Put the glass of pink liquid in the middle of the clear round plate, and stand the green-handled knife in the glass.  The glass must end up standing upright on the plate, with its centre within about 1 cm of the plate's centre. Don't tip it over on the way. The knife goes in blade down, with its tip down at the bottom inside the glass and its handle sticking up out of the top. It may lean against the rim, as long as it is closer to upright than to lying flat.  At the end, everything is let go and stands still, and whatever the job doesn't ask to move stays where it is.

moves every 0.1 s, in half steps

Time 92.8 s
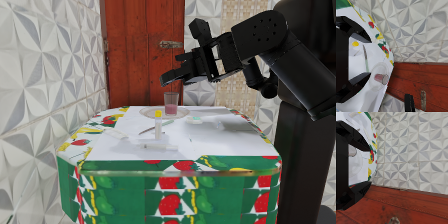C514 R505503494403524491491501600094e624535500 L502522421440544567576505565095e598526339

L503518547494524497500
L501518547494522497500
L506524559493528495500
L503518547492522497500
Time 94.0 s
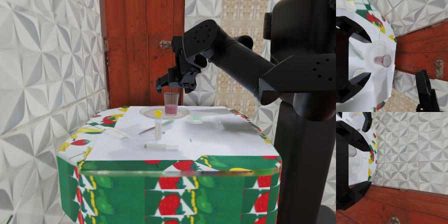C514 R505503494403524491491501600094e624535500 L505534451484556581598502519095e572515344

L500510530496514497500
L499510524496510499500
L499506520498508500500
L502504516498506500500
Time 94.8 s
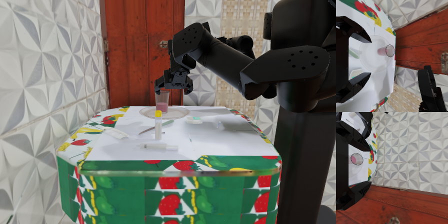C514 R505503494403524491491501600094e624535500 L506537458494558581600500507095e566512349

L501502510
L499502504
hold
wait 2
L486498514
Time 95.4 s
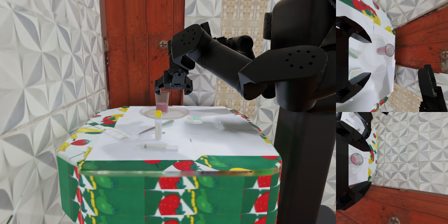C514 R505503494403524491491501600094e624535500 L505537459495558581600500506095e565511351

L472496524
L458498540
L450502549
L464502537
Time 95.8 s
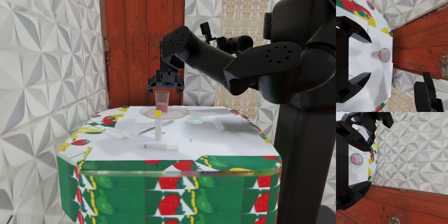C514 R505503494403524491491501600094e624535500 L498537467495558581600500506095e560509360

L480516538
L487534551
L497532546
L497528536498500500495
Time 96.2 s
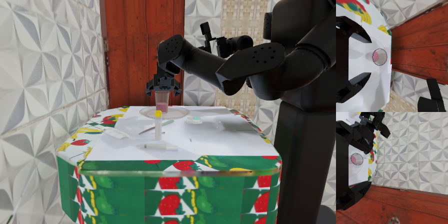C514 R505503494403524491491501600094e624535500 L495542476495558581600500506095e558509368

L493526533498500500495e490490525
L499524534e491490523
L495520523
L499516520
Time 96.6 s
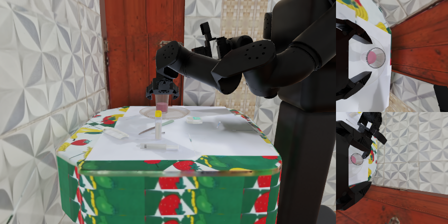C514 R505503494403524491491501600094e624535500 L495547482496559581600500505090e557508373

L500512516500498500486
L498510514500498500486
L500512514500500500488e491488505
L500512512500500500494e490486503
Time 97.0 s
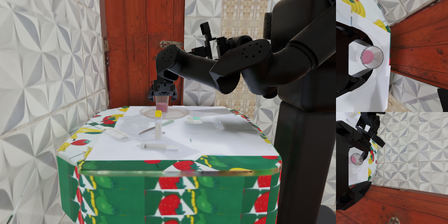C514 R505503494403524491491501600094e624535500 L495549486496558581600500506076e557507375

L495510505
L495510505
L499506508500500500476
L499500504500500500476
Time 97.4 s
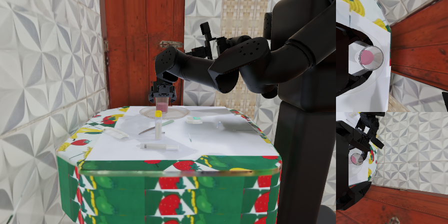C514 R505503494403524491491501600094e624535500 L495550487495559581600500506067e556506376

L498500500500500500481e493490495
L498500500500500500491e493490493
L497500495500500502491
L497498495500500502491
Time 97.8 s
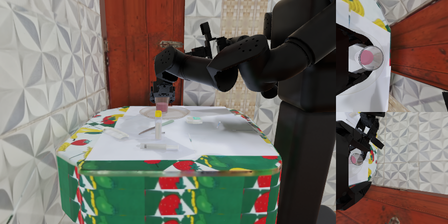C514 R505503494403524491491501600094e624535500 L495550487496559581600500505062e555505376

hold
hold
hold
hold
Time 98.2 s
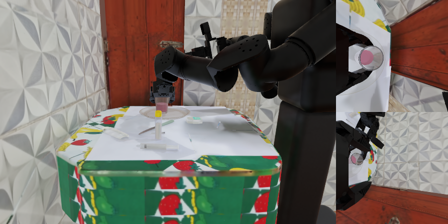C514 R505503494403524491491501600094e624535500 L494550487495559581600500505062e555505375

hold
L502494500
L502488500
L510488501
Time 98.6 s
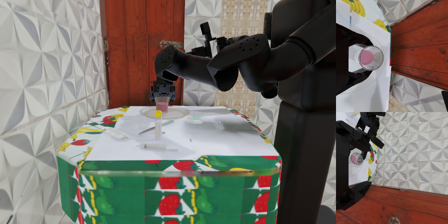C514 R505503494403524491491501600094e624535500 L495550486495559581600500505062e555505375

L512490500
L516496498
L512498498e496494485
L508504499e495492489
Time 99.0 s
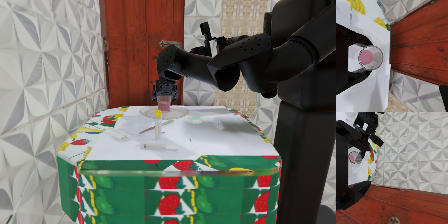C514 R505503494403524491491501600094e624535500 L497549486495559581600500506062e555505372

L504508499
L506508501
L504506501
L504502503
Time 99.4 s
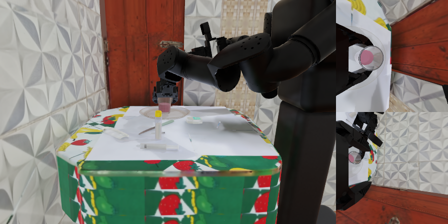C514 R505503494403524491491501600094e624535500 L498550486495559581600501505062e555505372

hold
hold
L502500502500500498529
L502500502500500498529
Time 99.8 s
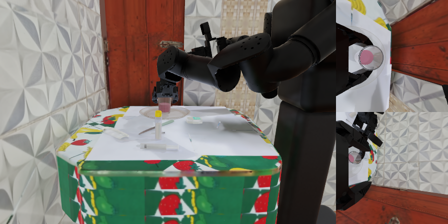C514 R505503494403524491491501600094e624535500 L498550486495559581600501505072e555505371

L501496496500500500524
L501494490500500500511
L501478468
L501464450
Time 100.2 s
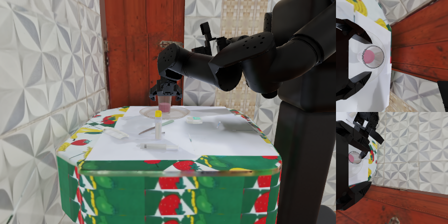C514 R505503494403524491491501600094e624535500 L498547482496559581600500505091e555504367

L502448434
L504436428e496472427
L500448433492506503494e488462442
L496464441485512506494
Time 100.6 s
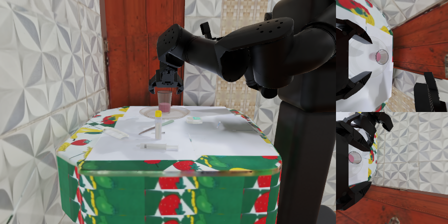C514 R505503494403524491491501600094e624535500 L499537468498561579600501502089e554498356

L498484455478518509488
L494500459472522510490
L495506465472524510485
L493508465472522510489
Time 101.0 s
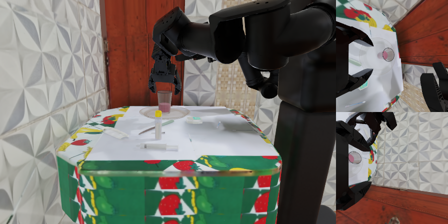C514 R505503494403524491491501600094e624535500 L499537460505575566599506485074e549489355

L495510465470522510485
L493510467470524510489
L493512467472524510485
L493516465472522510489
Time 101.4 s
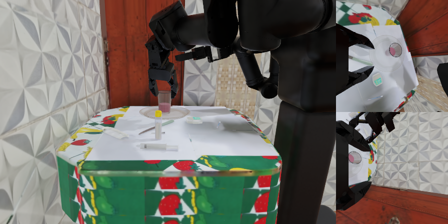C514 R505503494403524491491501600094e624535500 L498539453510587549594508467058e546481358

L493518465471522508486
L495518465471524508490
L493520467472522510490
L492518469475520508494
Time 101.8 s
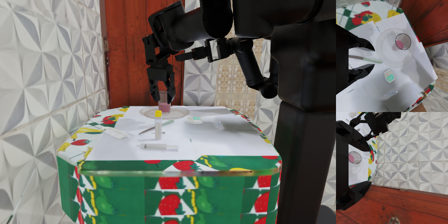C514 R505503494403524491491501600094e624535500 L498543447511595529587505450045e544475362

L497514477483514506500
L495510481487510506500
L496512483487510504500
L498510486488510502500
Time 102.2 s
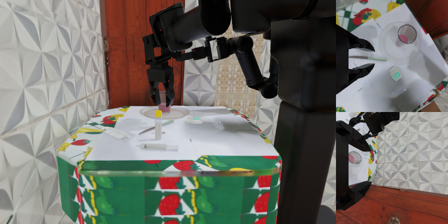C514 R505503494403524491491501600094e624535500 L497545443510598519582503443043e543473364

L496510485488508502500
L495506489492506503500
L497506490492506503500
L498508486489508505500
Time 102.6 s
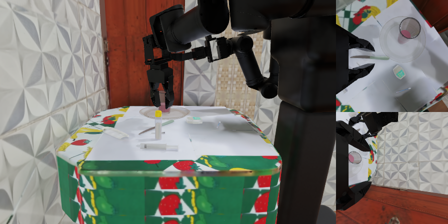C514 R505503494403524491491501600094e624535500 L497546441509599512579500438043e543472365

L497506492493504503500
hold
hold
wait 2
L500516500502502498491
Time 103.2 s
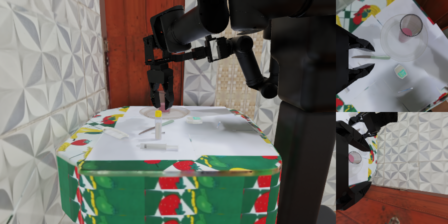C514 R505503494403524491491501600094e624535500 L496547440508599510578500437042e543472366

L502532500505504495491
L506544501505502495492
L506542501503502496500
L508536503503502496500
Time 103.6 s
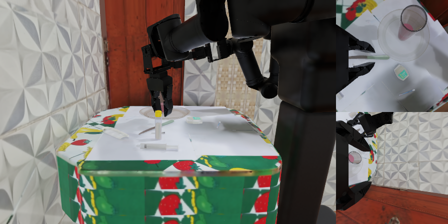C514 R505503494403524491491501600094e624535500 L497554441511599513576500436034e543476366

L504530503
L504524501502502498500
L504516501
L502514500
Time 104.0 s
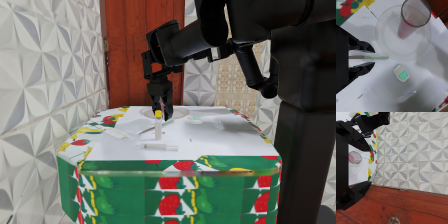C514 R505503494403524491491501600094e624535500 L497558441512598514576500435034e544478367

L502516500
L504518503
L504518501
L504514501
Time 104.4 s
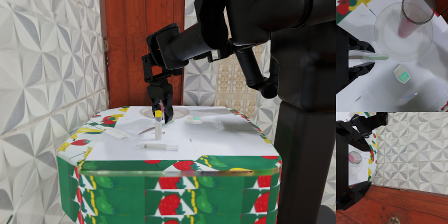C514 R505503494403524491491501600094e624535500 L498560441512598514576500435034e544479368

L502508500500500500466
L502504500500500500466
L502504500500500500476
L502504500500500500486
